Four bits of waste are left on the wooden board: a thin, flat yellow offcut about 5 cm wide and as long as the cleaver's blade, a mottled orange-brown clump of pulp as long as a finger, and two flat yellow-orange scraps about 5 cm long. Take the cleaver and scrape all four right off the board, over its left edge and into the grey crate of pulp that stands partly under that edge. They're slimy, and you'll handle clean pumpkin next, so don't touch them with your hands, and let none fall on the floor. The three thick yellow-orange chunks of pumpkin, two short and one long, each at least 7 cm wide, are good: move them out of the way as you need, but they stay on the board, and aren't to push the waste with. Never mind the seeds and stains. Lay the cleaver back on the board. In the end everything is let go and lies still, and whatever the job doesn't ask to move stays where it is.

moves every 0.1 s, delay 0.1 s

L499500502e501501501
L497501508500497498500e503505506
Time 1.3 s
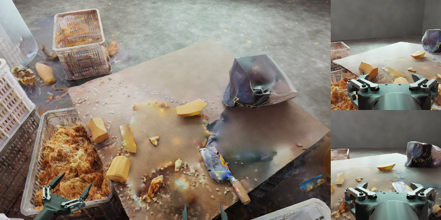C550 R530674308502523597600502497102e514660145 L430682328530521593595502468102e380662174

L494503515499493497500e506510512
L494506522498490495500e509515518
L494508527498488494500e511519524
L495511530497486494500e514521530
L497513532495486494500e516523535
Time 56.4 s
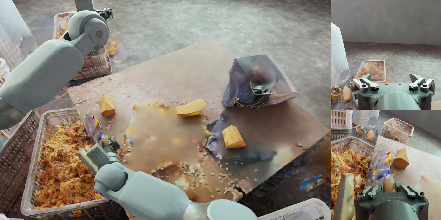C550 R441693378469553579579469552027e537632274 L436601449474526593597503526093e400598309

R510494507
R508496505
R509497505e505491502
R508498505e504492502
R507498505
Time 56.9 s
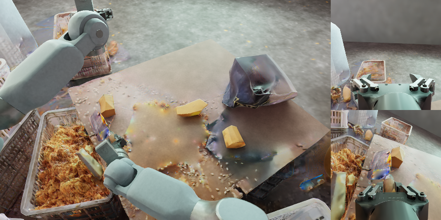C550 R445692380468553579580470552027e541629274 L436601449474526593597503526093e400598309

R507499505
R508499505
R507498505
R504498503
R501498502
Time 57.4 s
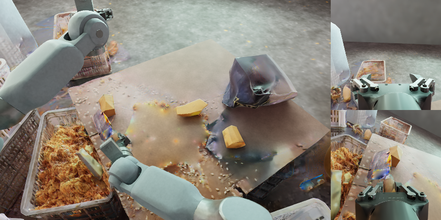C550 R448693382468553579580470552027e542628274 L436601449474526593597503526093e400598309

R500498501
R500498501
R500498501
R499498501
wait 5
R495501504501498496490
R491501508502496491490
R487501509502495489490
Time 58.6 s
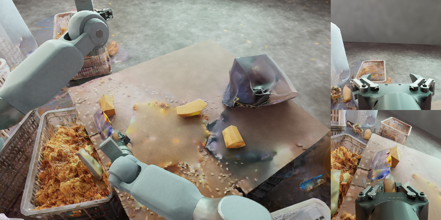C550 R447693383469553579576464554027e539627275 L436601449474526593597503526093e400598309

R487501510502495489490
R488502510502495489490
R488502510503496489490
R485503505502497491490
R481504499501497493490
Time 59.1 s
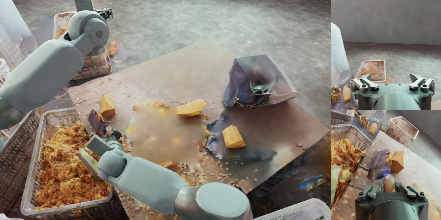C550 R439693387473555579564450558027e530623280 L436601449474526593597503526093e400598309

R480504493501498496490e483496506
R482504490e487499504
R484507488
R483510486
R483511485
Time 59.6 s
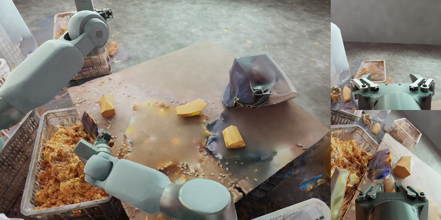C550 R431695384474555579561446558027e524623281 L436601449474526593597503526093e400598309

R482510484
R493493489496500502490
R504476493495500503490
R519478503496499505490
R528489511497500506490
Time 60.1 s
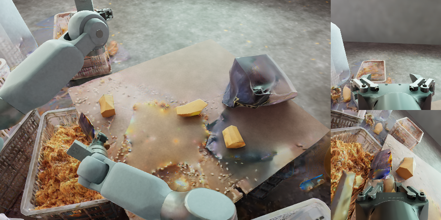C550 R430689381471557577562450560027e527627279 L436601449474526593597503526093e400598309

R535501512496501505490e525481500
R526500509497501504490e518481502
R521499509499500502490
R517502506498500502490
R516504505498501502490
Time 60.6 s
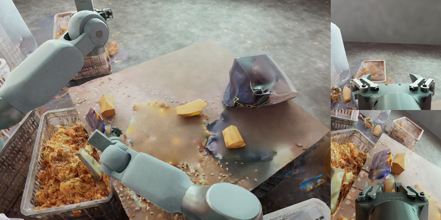C550 R442689386467558574565458563027e536621279 L436601449474526593597503526093e400598309

R514502505498501502490
R510501504e505490501
R509500504499500502490e504490502
R510500504
R511502504499501501490
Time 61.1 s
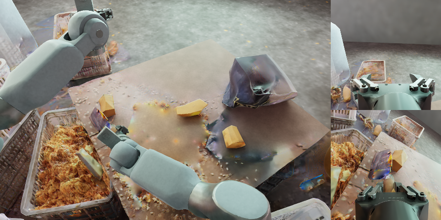C550 R447690387465559573567461564027e539619279 L436601449474526593597503526093e400598309

R510502503
R506501502
R504500501
R501500501
hold
